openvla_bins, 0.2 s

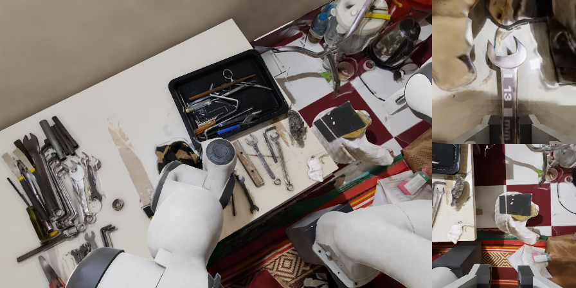R 487 -109 786, 0 31 95, 89 -43 14, 23. L 5 107 1001, -2 32 95, -24 -92 30, 13. Camera 1015, 0 -30 -95

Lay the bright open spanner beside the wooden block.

128 128 128 128 128 128 75 128 128 128 128 129 127 0
